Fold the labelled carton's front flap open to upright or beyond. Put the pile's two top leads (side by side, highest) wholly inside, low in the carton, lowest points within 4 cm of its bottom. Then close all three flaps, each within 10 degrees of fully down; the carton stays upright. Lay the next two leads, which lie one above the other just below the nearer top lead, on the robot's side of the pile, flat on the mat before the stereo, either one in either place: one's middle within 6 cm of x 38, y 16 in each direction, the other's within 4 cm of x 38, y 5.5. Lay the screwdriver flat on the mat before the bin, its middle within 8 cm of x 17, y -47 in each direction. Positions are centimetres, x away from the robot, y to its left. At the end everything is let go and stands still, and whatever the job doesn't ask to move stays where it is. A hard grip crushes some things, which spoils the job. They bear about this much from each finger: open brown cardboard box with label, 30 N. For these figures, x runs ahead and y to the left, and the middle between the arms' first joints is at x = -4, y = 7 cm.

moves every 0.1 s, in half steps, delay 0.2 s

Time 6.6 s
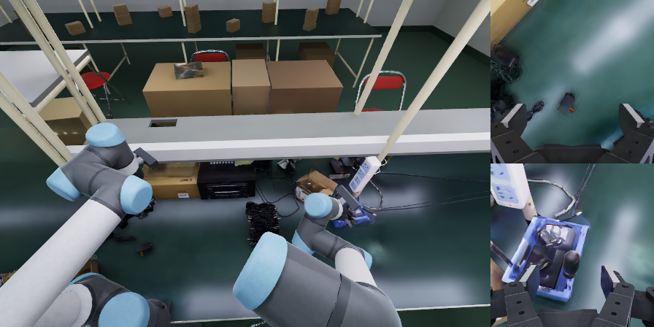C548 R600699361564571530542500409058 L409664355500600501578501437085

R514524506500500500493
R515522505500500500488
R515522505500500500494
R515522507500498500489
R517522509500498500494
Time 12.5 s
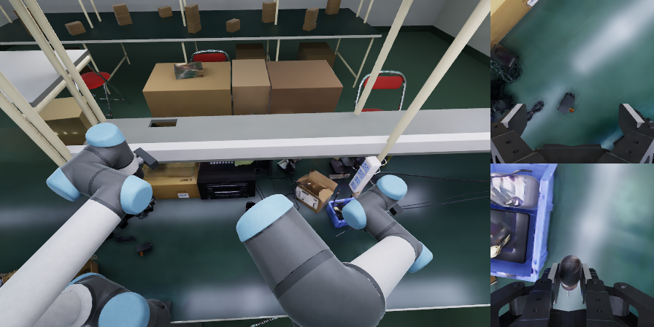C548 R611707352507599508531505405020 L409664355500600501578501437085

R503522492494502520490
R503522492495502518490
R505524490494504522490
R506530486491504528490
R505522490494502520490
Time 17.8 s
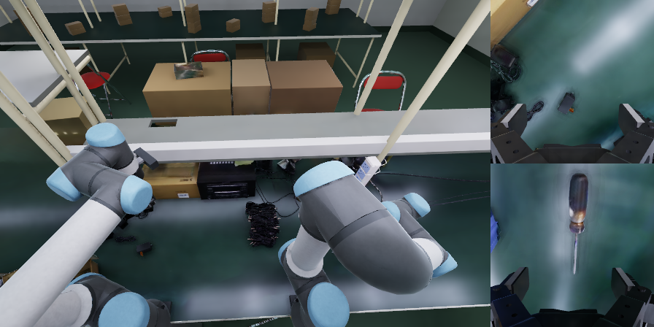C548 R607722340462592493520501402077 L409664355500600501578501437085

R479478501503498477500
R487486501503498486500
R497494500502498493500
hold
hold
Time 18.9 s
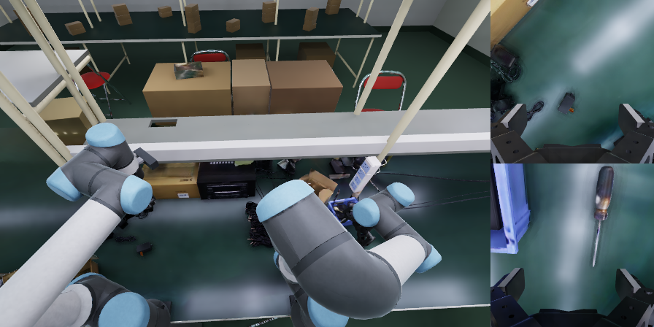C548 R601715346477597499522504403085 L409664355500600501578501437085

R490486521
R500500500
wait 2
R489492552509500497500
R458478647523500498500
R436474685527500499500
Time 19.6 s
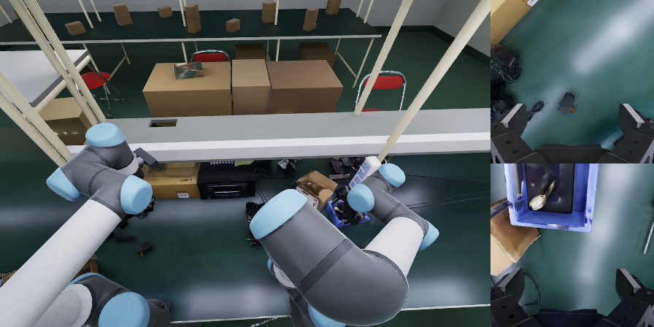C548 R594705365477597509522514403085 L409664355500600501578501437085

R451482620517500500500
R482494536
hold
hold
hold
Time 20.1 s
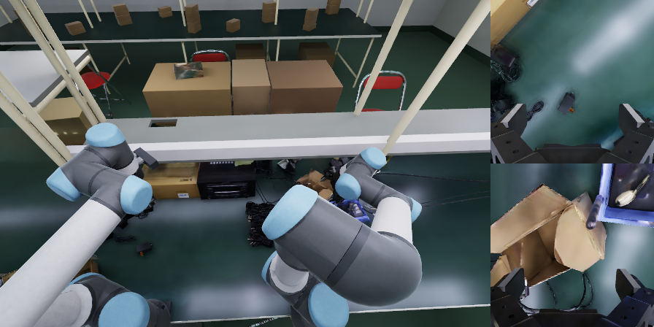C548 R586701389477595521522526406085 L409664355500600501578501437085

R500512497499494493500
R499524493498490486500
R497532489495486480500
R497528489495490483500
R499528490493492484500
R497532491495492486500
R497524494496494490500
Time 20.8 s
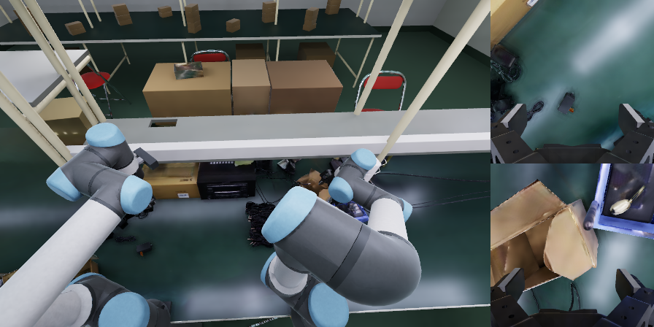C548 R586706388486597518531521407085 L409664355500600501578501437085

R499526496494498494500
R500528497492500494500
R500532497493500493500
R499532496493500493500
R499532496493500493500
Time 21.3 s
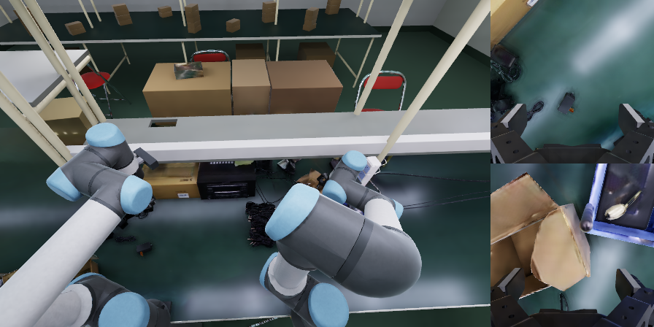C548 R586712387494599513535514407085 L409664355500600501578501437085

R499536496490500493500
R499526499493500493500
R502508496
R503492494
R503484492
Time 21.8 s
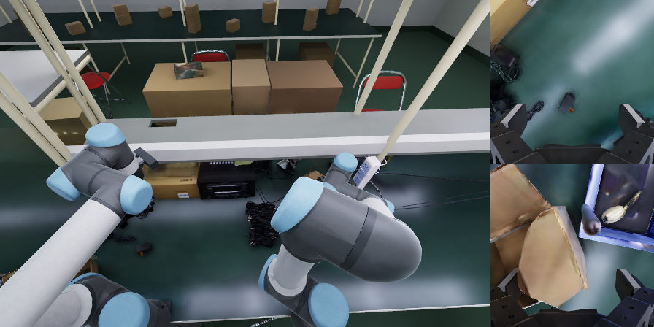C548 R586718386500600508536507407085 L409664355500600501578501437085

R504482493
R507478493
R510478493
R512476492
R512476492
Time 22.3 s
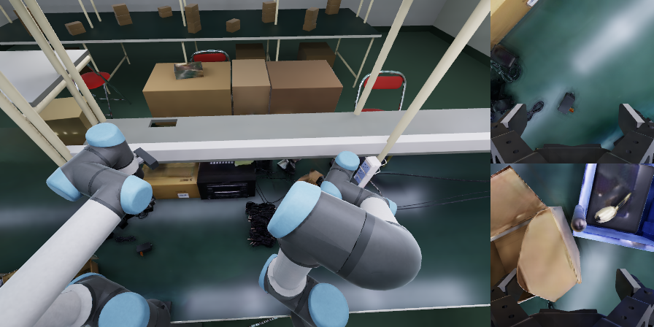C548 R587714385500600507536507407085 L409664355500600501578501437085

R514476489
R516476485
R520480481
R519484479
R520490478
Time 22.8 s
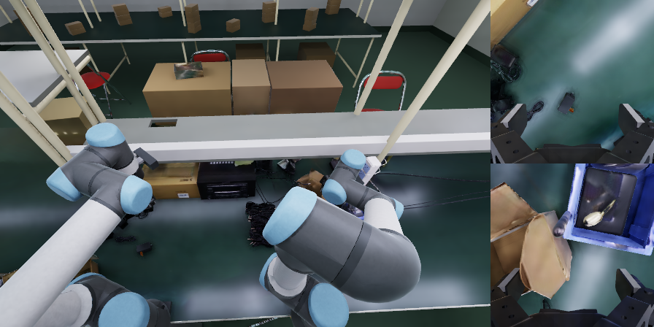C548 R590710382500600507536507407085 L409664355500600501578501437085

R518494478
R515498483
R512502486
R512504486
R512504483
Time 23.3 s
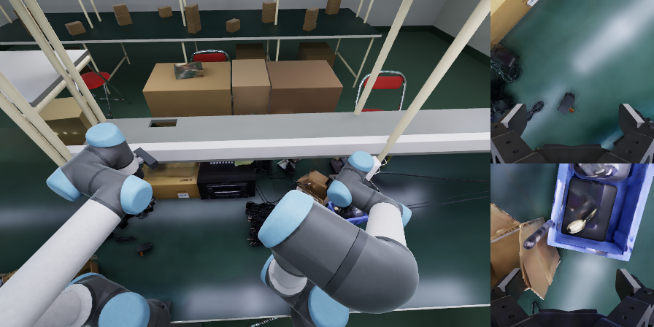C548 R594708378500600508536507407085 L409664355500600501578501437085

R507490490
R502476496
R497468500
R496466501
R497466503
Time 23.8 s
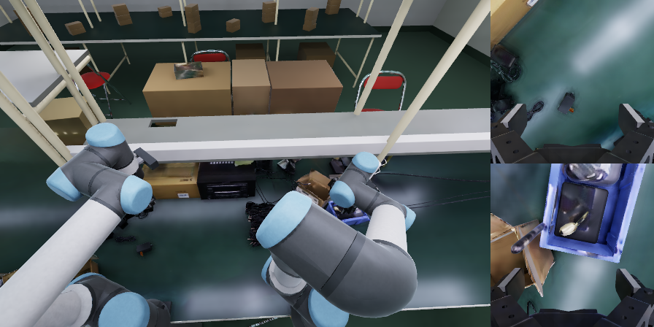C548 R596706376500600507536507407085 L409664355500600501578501437085

R498474504
R499486501
R499496501
hold
hold
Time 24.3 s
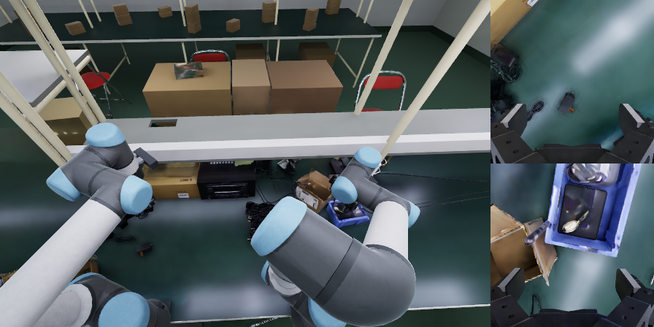C548 R595701376500600507536507407085 L409664355500600501578501437085

hold
R493498501
R472496502499504501500
R442496500499508501500
R411496496497512503500
R387494488497514503500
R370494480496518504500
R359496468496520501500
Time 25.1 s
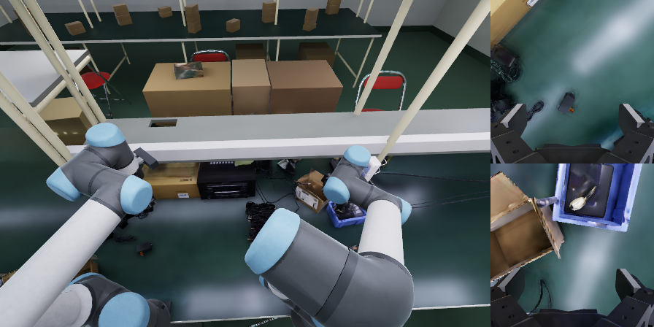C548 R584700376499600506530506405085 L409664355500600501578501437085

R357498457494520500500
R359500447494520500500
R366500437494520500500
R377502432494520500500
R394502429496518498500
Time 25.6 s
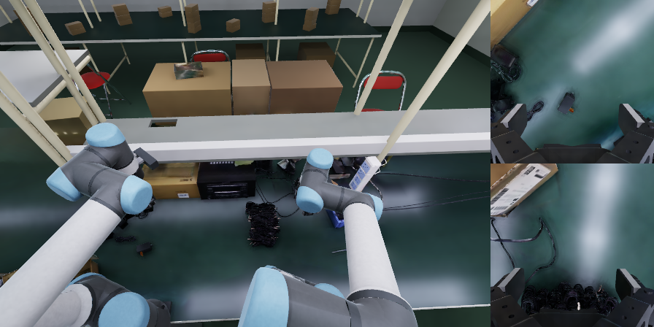C548 R552699368499600503515503401085 L409664355500600501578501437085

R411504433496516498500
R430504437496514498500
R450506451496512498500
R471504467499508499500
R488504484
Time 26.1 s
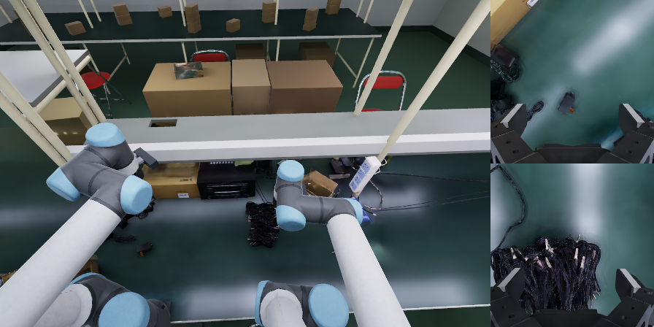C548 R530699354500600500502500400085 L409664355500600501578501437085

R497504494
R500504497
R501504499
R502504496
R503504497
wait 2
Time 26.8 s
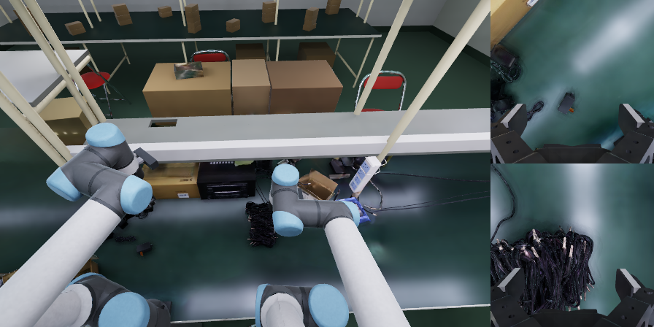C548 R527699351500600500499500400085 L409664355500600501578501437085

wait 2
R510504499500498500475
R521508496500498500475
R530512497500498500476
R531512495500500500489
R530512497
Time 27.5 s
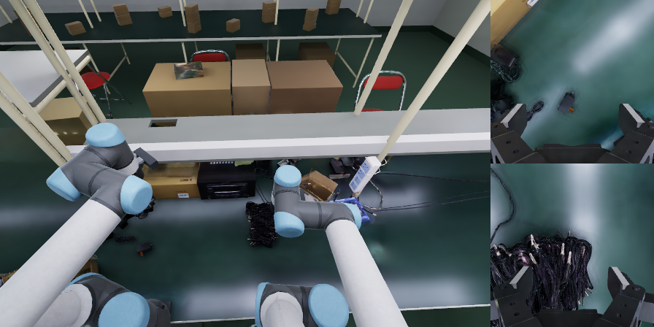C548 R530700350500600500500500400065 L409664355500600501578501437085

R520506498
R516510499
R513516499
R507526499500500500495
R500530500500500500495
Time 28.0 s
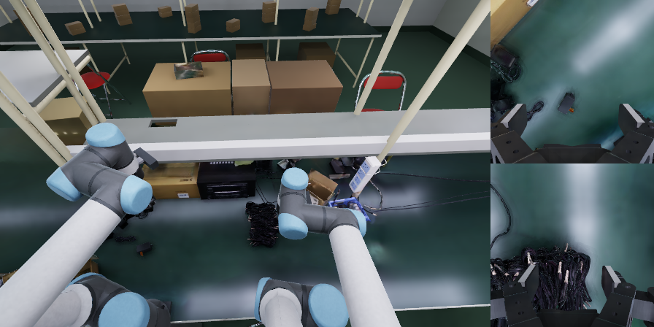C548 R535703350500600500500500400060 L409664355500600501578501437085

R494532500500500500495
R497524500
R486512500
R477502499
R469500499
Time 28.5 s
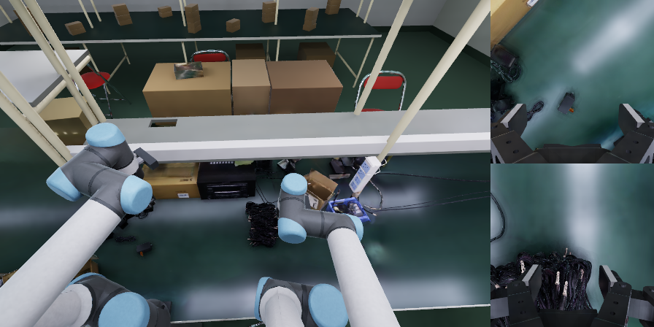C548 R535709349500600500500500400055 L409664355500600501578501437085

R472498502
R470498503
R470498503
R480498502
R482496504
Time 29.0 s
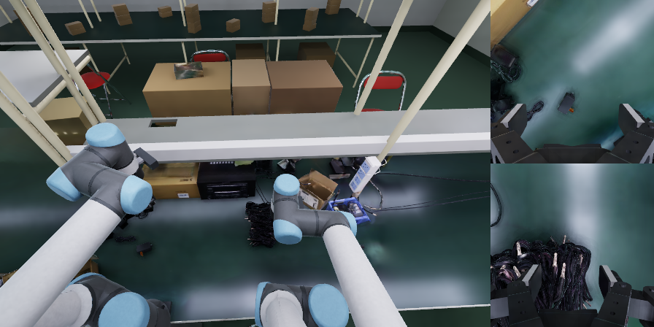C548 R529709349500600499500499400055 L409664355500600501578501437085

R482496504
R480496505
R493486504
R501472504
R504474504
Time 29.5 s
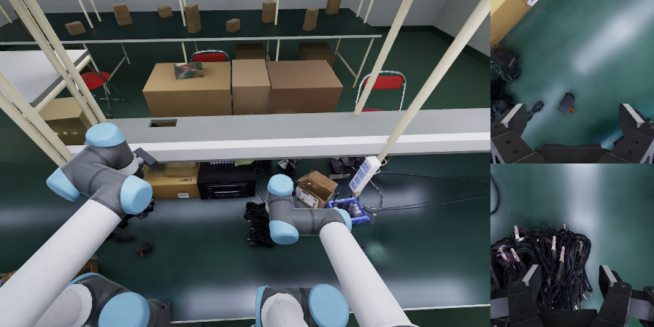C548 R525709349500600499500499400055 L409664355500600501578501437085

R501474504
R500472503
R500462503
R500468503
R500480503
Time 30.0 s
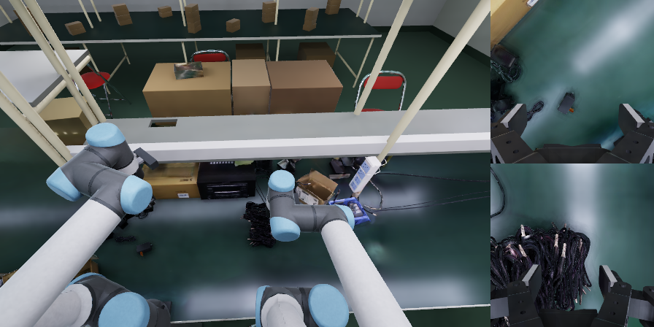C548 R525705349500600499500499400055 L409664355500600501578501437085

R500492503
R500496503
R500496503
R500496503
R500496503
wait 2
R497496503499500499500
R490494504496500493500
R479492506491502484500
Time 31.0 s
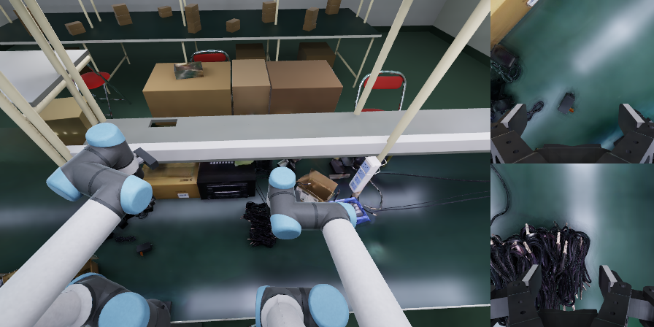C548 R525701349500600500500500400055 L409664355500600501578501437085

R466492510487502474500
R451492518487502466500
R437494524491500459500
R424498525497500456500
R414500523501498455500
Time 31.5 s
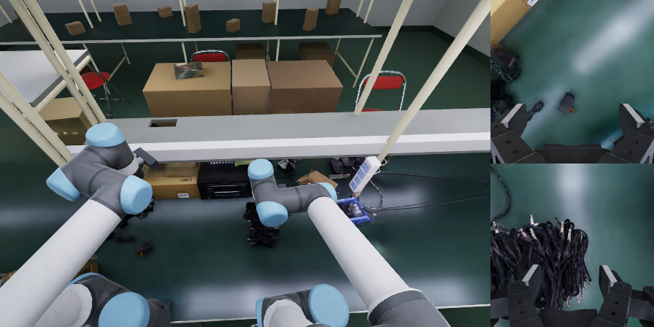C548 R518699352518598492498492400055 L409664355500600501578501437085

R409504520507496458500
R412506517512492464500
R426508509512492472500
R452506504509494483500
R477504499503498492500
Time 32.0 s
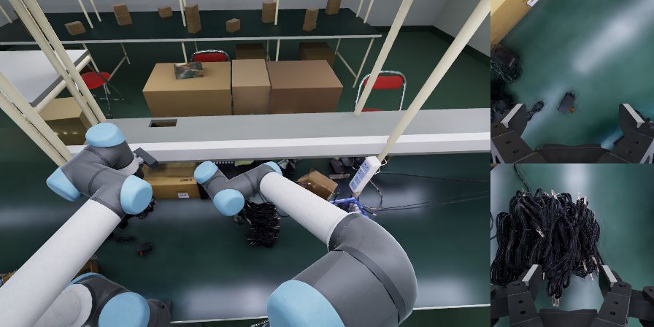C548 R499699357548588497499497400055 L409664355500600501578501437085

R493502498
hold
hold
hold
hold
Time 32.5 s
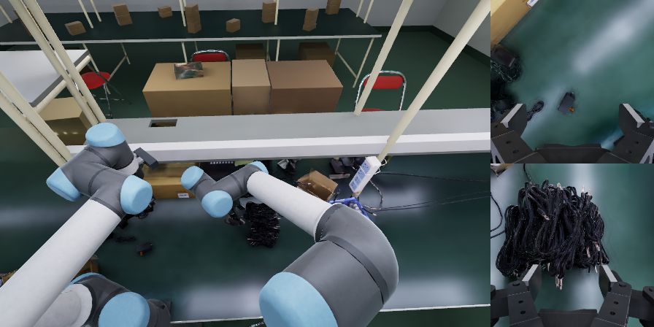C548 R495699358553585500501500400055 L409664355500600501578501437085

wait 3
R507510502502502490494
R515520505501502480494
R517522506501502477494
R513520505499500484500
R510520502500500492500
R511524500
R513524499
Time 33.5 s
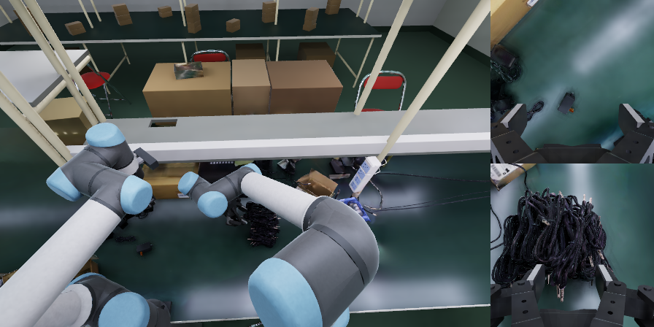C548 R497703358563578500500500400049 L409664355500600501578501437085

R511526497
R510526499
R507518499499502499460
R506508500499502499460
R504502499499500499460
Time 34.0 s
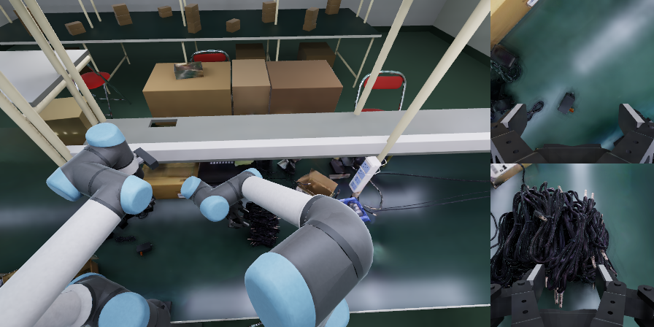C548 R499708358564577500500500400049 L409664355500600501578501437085

R503502500500500500466
R503502500500500500475
R501502499500500500475
R501502499500500500475
hold
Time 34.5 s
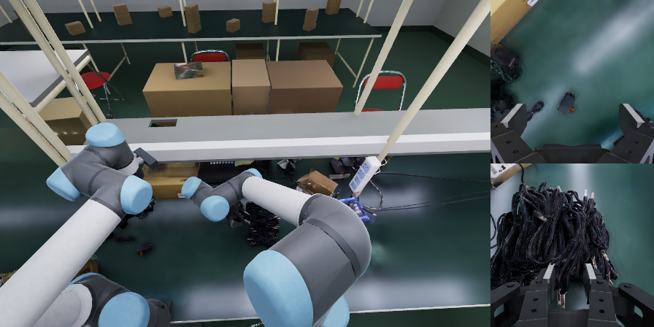C548 R499709359564577500500500400026 L409664355500600501578501437085

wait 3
R501488499
R501476499
R501466499
R500466500
R503464503504500504490
R506464503508500509490
R508464503511500512490
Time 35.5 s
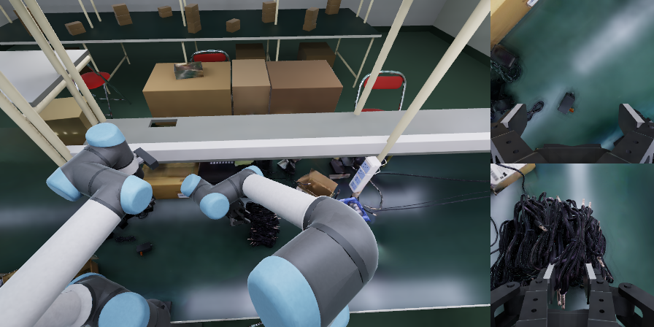C548 R500704358564577500500500400026 L409664355500600501578501437085

R506472503508500509490
R506474503508500509490
R507472502510498510490
R510466502511498512490
R510466502510498513490
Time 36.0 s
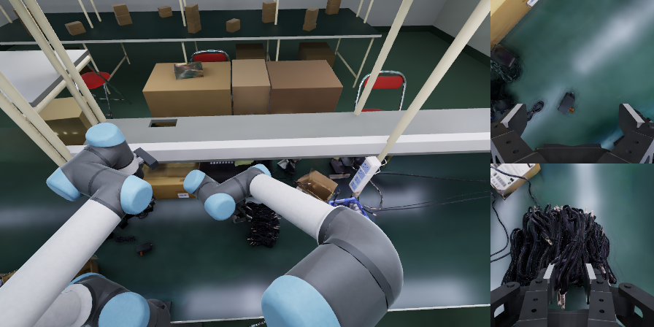C548 R502697359559581505500506400026 L409664355500600501578501437085

R510468502510500513490
R508474500508500512490
R504484502506500506490
R501494501
hold
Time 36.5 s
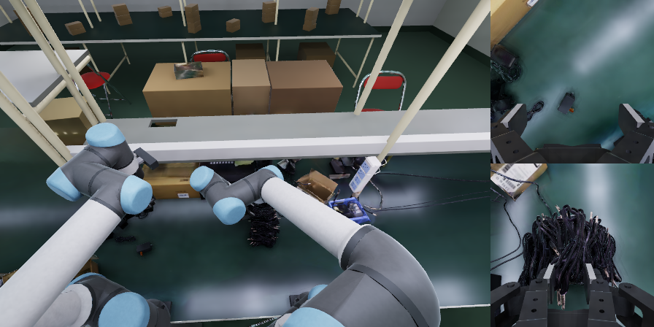C548 R504691359552585511500513401026 L409664355500600501578501437085

hold
R503500503499502501490
R513502507497506506490
R527508513494512511490
R542512521491518520490
R554516528488522525490
R564516536489526532490
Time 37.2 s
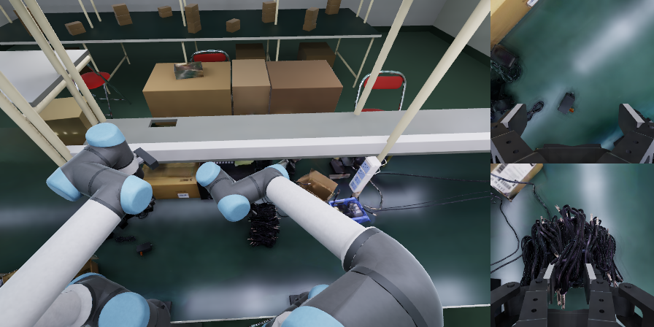C548 R507692360548588507494511401026 L409664355500600501578501437085

R571516540491528537490
R578514545496530542490
R584510550500532544490
R589502553507532545490
R598494556513532546490
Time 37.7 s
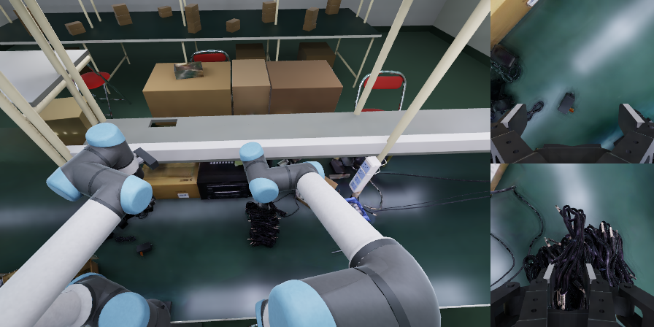C548 R523696369522597492471499404026 L409664355500600501578501437085

R603488557520530544490
R610482555524528540490
R612474551529526536490
R615468546532526531490
R612466537535524525490
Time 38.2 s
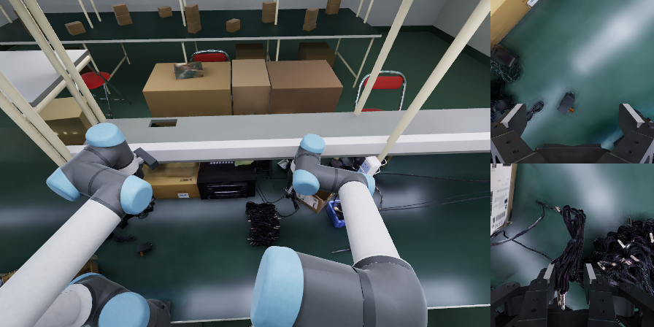C548 R546694382486599504450497413026 L409664355500600501578501437085

R607466528533522518490
R597468521529518514490
R580472515525514509490
R562478510520510506490
R538484505513506502490
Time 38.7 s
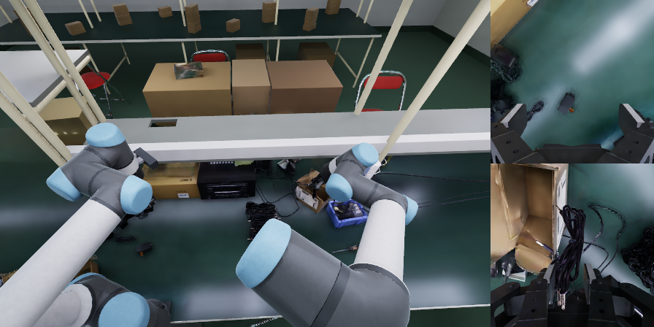C548 R570687389473591532435507424026 L409664355500600501578501437085

R516492502506504500490
R503496500
hold
hold
hold
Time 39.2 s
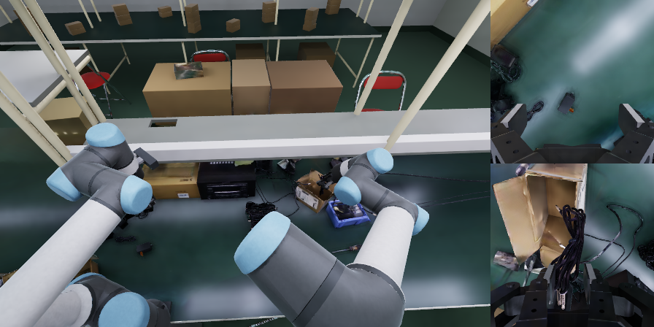C548 R577684390473588540432512428026 L409664355500600501578501437085

R504504510499500499490
R509512519497502497490
R512518524497502494490
R512518524497502494490
R512518524497502494490
R511520523
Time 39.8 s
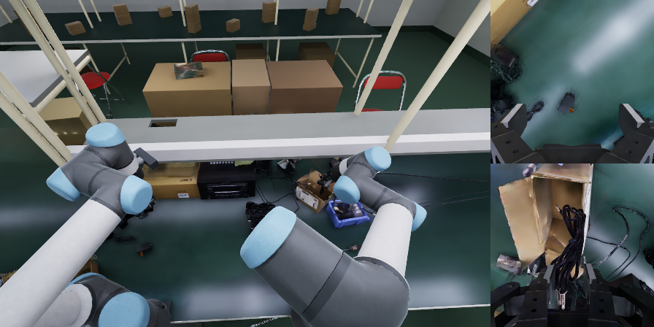C548 R578687393475589539432512428026 L409664355500600501578501437085

R511524520496502496490
R507516513
R504520510
R503524506497500500490
R503532506
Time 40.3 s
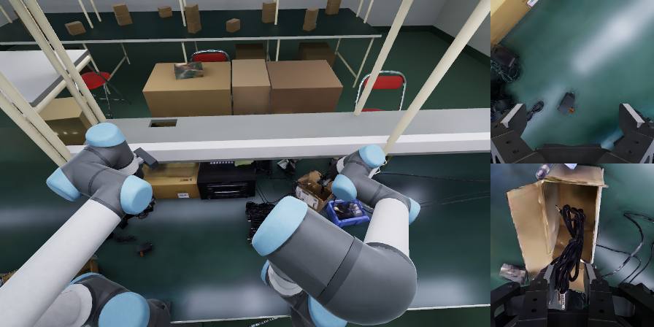C548 R580691397478590537431512429026 L409664355500600501578501437085

R503532506496500498490
R501534504
R501536504494500500490
R501536501
R500536503494500500490
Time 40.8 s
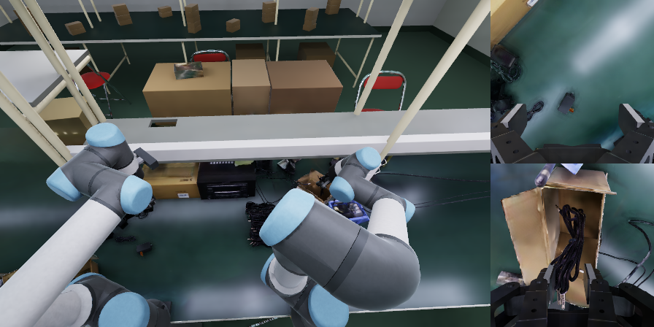C548 R581698398479591535431512429026 L409664355500600501578501437085

R500534503
R500536503494500500490
R501536501
R501536501
R503534503497500500490
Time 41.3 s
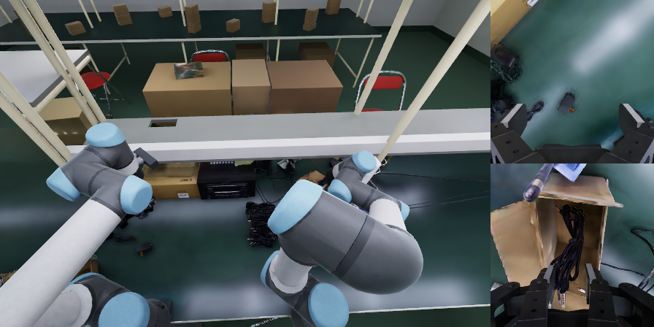C548 R582705399479592532431509428026 L409664355500600501578501437085

R501536501
R501536501494500500490
R499534501
R499530501
R499520501500500500514
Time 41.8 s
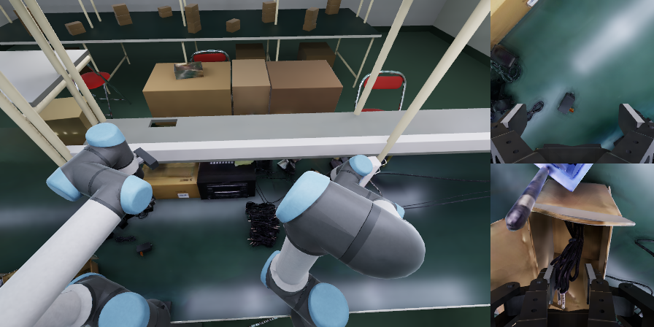C548 R582713399479593530431507428026 L409664355500600501578501437085

R500510500500500500508
R499504499500500500508
hold
hold
hold
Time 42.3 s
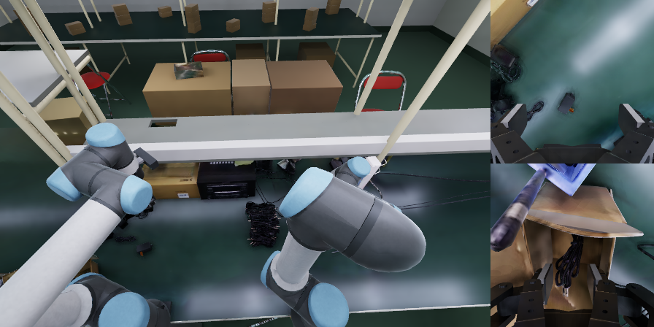C548 R582716399479593530431507428034 L409664355500600501578501437085

hold
hold
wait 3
R500488500
R500476497
R500466497503500500500
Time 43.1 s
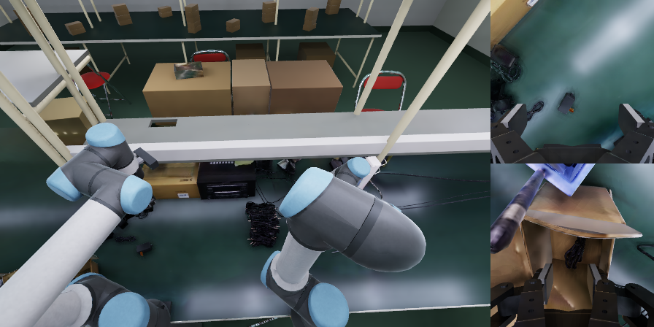C548 R582716399479593530431507428034 L409664355500600501578501437085

R502464496
R503466497
R503466497
R503466497503500497500
R504462493
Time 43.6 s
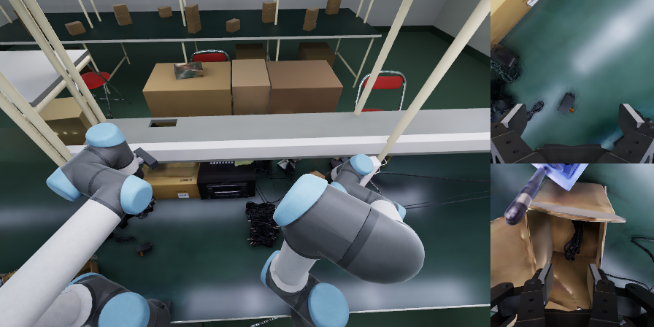C548 R582710398478593530431507428034 L409664355500600501578501437085

R503464489502500496500
R505464487
R503464489502500496500
R505464490502500496500
R503468492
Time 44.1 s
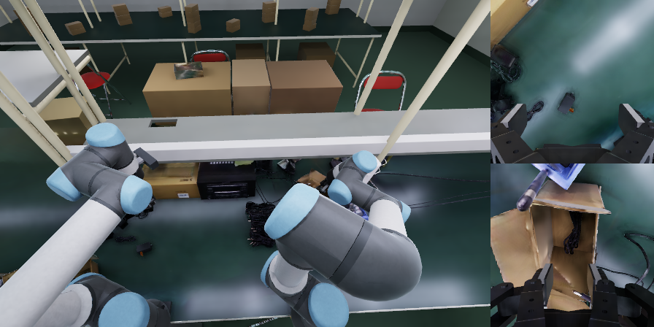C548 R582703396480593531431509428034 L409664355500600501578501437085

R503480494
R503490497
R504494502
R503494500
R503494500
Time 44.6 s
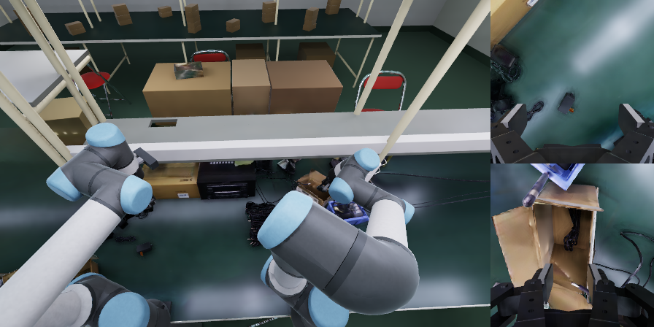C548 R582699394481593531431510428034 L409664355500600501578501437085

R503496500
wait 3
R493500501500498497500
R473502501496494496500
R445508497490490493500
R415512492482484490500
R390516486478480485500
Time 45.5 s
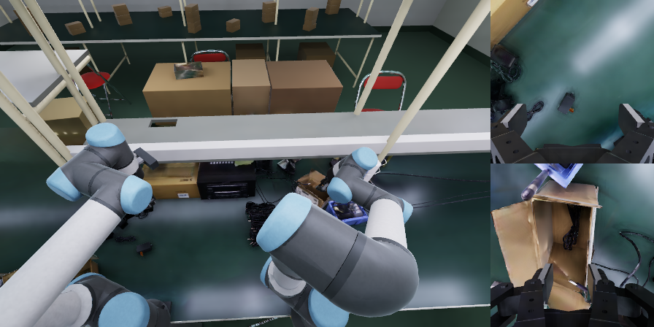C548 R580699394483594530433511427034 L409664355500600501578501437085

R373514480476474481500
R364514469478470477500
R360510459480468473500
R360506451481466468500
R363500445484466466500
